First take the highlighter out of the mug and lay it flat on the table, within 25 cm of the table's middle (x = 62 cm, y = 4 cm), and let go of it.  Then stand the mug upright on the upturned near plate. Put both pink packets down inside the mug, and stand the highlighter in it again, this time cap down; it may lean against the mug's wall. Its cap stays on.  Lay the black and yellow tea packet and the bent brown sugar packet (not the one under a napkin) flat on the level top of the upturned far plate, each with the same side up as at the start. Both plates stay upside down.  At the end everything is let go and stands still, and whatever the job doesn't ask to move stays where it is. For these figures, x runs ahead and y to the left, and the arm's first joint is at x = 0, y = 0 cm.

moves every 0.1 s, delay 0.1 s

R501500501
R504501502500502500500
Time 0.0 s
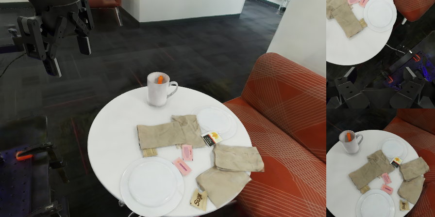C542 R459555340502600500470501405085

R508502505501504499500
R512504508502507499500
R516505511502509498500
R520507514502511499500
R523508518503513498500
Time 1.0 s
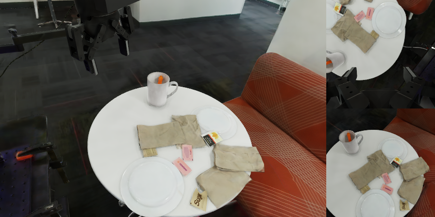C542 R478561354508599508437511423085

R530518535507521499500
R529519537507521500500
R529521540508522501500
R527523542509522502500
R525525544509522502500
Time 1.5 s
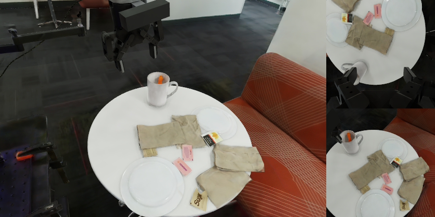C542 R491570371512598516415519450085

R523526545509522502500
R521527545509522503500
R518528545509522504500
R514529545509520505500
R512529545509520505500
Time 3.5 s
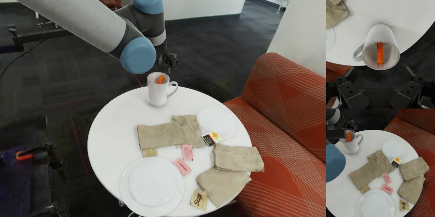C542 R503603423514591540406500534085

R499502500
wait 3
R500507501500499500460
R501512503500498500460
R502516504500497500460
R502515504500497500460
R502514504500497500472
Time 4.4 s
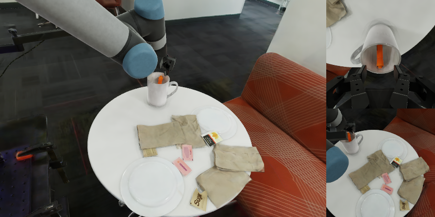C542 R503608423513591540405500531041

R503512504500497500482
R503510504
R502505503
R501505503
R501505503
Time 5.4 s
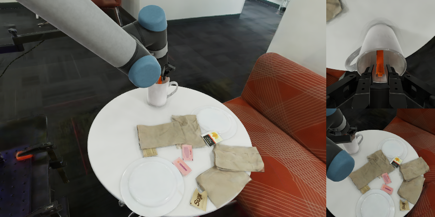C542 R504615426512591540404500529023

R501504503
R502503502
R501503502
R501503502
R501503502
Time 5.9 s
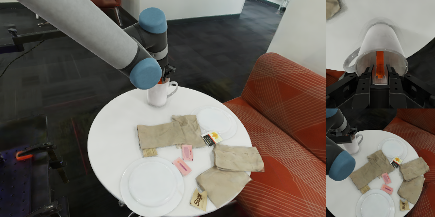C542 R504616427512591540404500529023

R501502502
R501502502
R501502502
R501502502
R501502502
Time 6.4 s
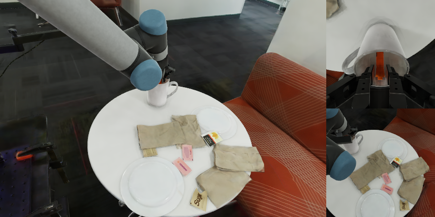C542 R505618427512591540404500529023

R501502502
R501502502
R501502502
R501502502
R501501502
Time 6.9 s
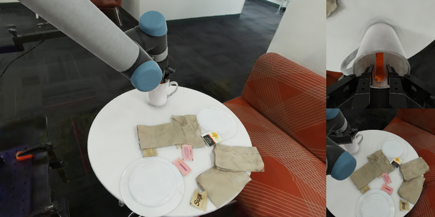C542 R505619428512591540404500529023

hold
hold
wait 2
R501500500500499500478
R501500500500499500478
R500500500500500500479
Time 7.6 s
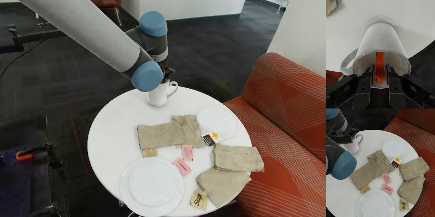C542 R505619428512591540404500528016

R500500500500500500484
R500500500500500500484
R500500500500500500484
hold
hold
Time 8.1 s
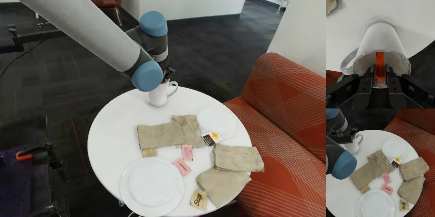C542 R505619428512591540404500528016

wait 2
R499495499
R499489499
R500483499
R500481499
R501483499
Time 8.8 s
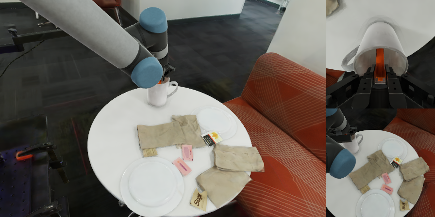C542 R505615428511591540404500528016

R501489499
R502494500
R502496500
R502496500
R502496500
R502496500
R501497499
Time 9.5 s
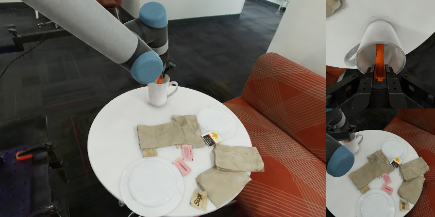C542 R505613428512591540404500528016

R501498499
hold
hold
R502491503
R506468510
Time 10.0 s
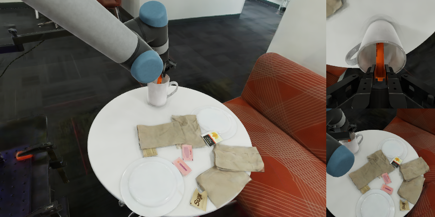C542 R505612428512591540404500528016

R509438518
R508417522
R503416520
R499438513
R497469507
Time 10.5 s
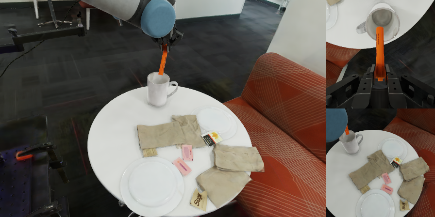C542 R508581435512591540404500529016

R498492503
R498500502
hold
hold
hold
hold
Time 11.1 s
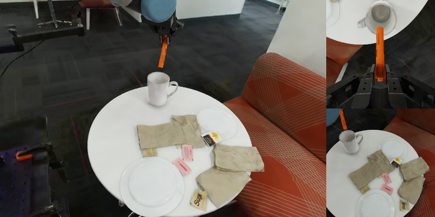C542 R507579436512591540404500528016

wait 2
R497504496497499501490
R488514485488497502490
R476524471476494504490
R467527458467491505490
R464521452464489505490
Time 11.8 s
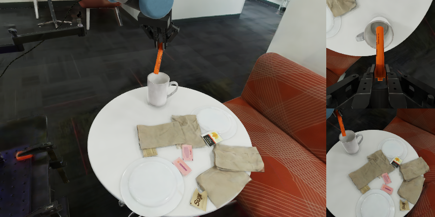C542 R500586427506598518403502522016

R468512454468488504490
R478504468478491503490
R491500485490495502490
R498499497
R501499500
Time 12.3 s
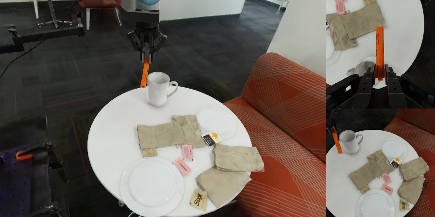C542 R492589414502599487401504510016

hold
hold
R495516499496498500490
R481553497486494502490
R462596492474487503490
R447619485467482503490
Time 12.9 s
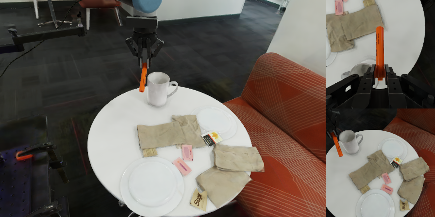C542 R486605413502596473400503502016

R445610479468480501490
R458576481477485501490
R479536489488492501490
R494511496496498501490
R498503499
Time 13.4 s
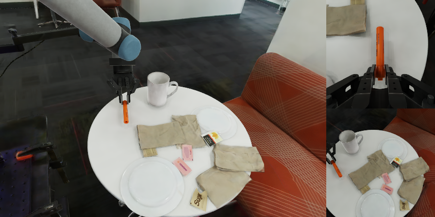C542 R471634407510583446402500482016

R498503500
R499502500
R499502499
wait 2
R500505500
R500514500
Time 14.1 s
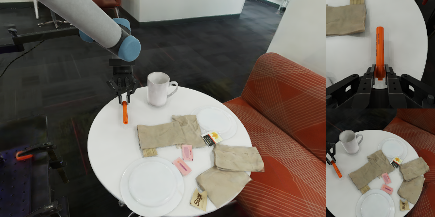C542 R471635407509583445402499482016

R500517500
R500512500
R499504499
R499501499
hold
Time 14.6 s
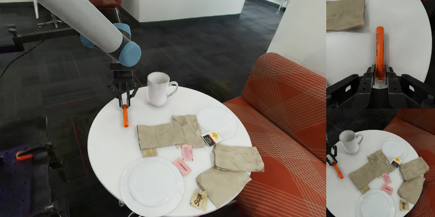C542 R471639407509583445402499482016

hold
R500499500501500499519
R500499500501500499519
R500499500500500500519
R500499500500500500509
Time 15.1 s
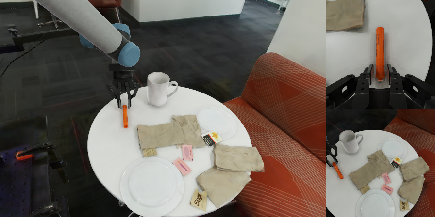C542 R471639406510583446402500482035

hold
hold
hold
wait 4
R501494501
R500488502
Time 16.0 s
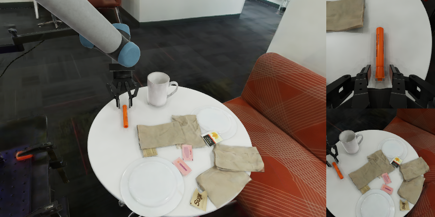C542 R471639406510583446402500482035

R500483503
R500483503
R500483503
R500483502
R500487502
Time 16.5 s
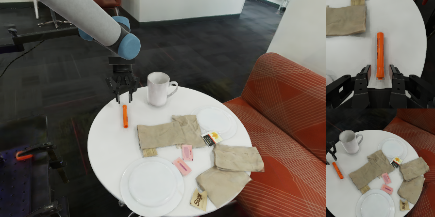C542 R471632407510583446402500482035

R500494501
hold
hold
hold
R509475510507508499500
R525424525520521496500
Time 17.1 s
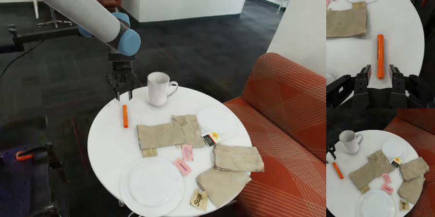C542 R471629408509584447401500483035

R531400530526527495500
R521431518517518496500
R507478504505506499500
R502501499
hold
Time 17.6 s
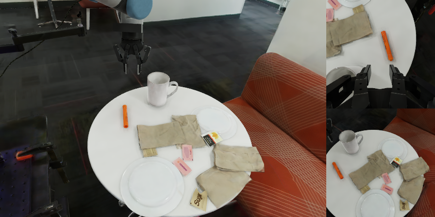C542 R478604416503594465400506507035

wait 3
R509505507507507499500
R529512524521520497500
R549515538533532496500
R548511535530529498500
R527505518516516500500
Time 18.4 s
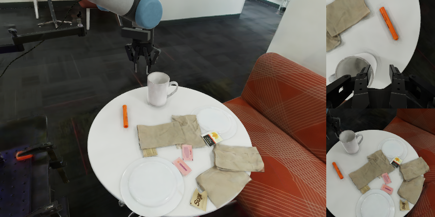C542 R492608427500600496408502538035

R508501504505505500500
hold
hold
hold
hold
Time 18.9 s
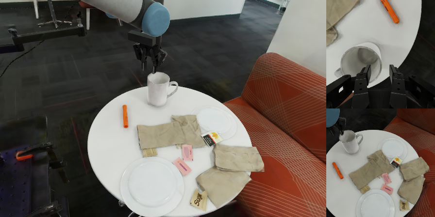C542 R494608428500600500409500542035

R500511500
R501531501
R501539501
R500527501
R499510500
R498502500
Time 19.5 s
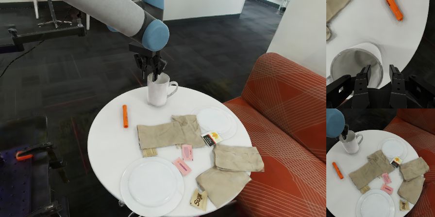C542 R494618428500600500409500542035

R498502500
R499502500
R499502500
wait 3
R499500500500499500465
R499500500500499500465
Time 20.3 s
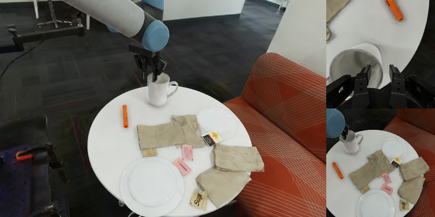C542 R494618428500600500409500542033

R499500500500500500467
R500500500500500500483
R500500500500500500494
R500500500500500500494
R500500500500500500494
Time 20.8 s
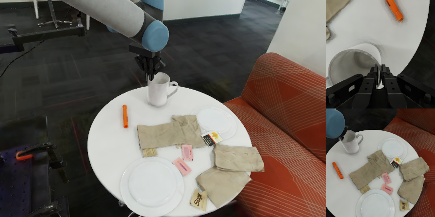C542 R494618428500600500409500542007

hold
hold
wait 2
R500494500
R500488500
R500483500
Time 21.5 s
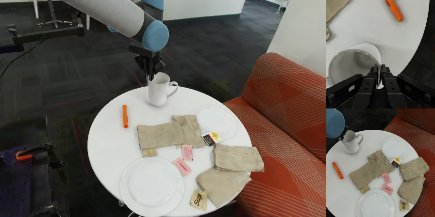C542 R494617428499600500409500542007

R501480501
R502479501
R502478502
R502478502
R502480502
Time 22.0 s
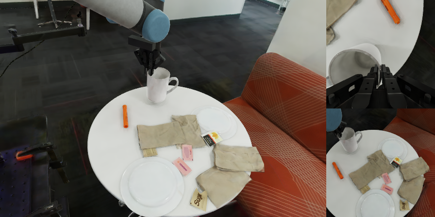C542 R493611428499600500409499542007

R502486501
R502491501
R502494501
R502494501
R502494501
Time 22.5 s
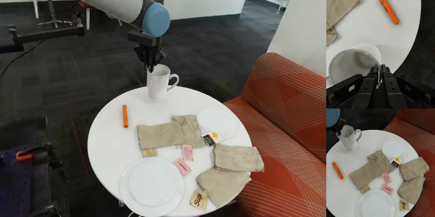C542 R493608428499600500409499542006

R502496501
R502498501
hold
hold
hold
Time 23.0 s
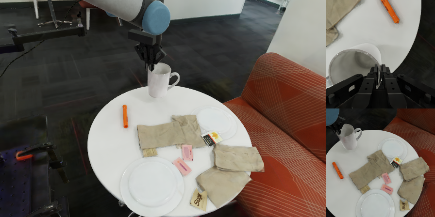C542 R494607428500600500409500542006

R502500496500503500494
R509500483500509500494
R517500465500518500494
R525500445500528500494
R528500429500536500494
R529500416500542500494
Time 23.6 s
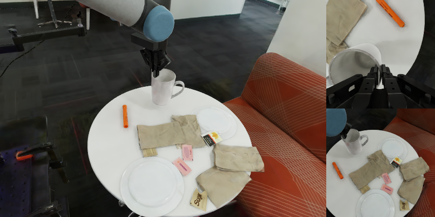C542 R502607412500600500426500567006

R526501407500547501494
R521501401500550501494
R514502399500552500494
R506503401499552500494
R500504406499550500494
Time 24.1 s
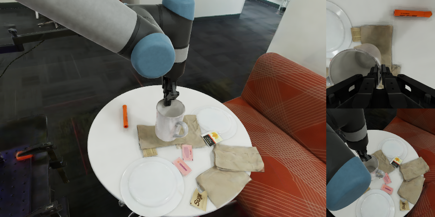C542 R511607369500600500494500600006

R494505415500546501494
R491505426500541500494
R488504440500535500494
R489503455500527500494
R492503472500516500494
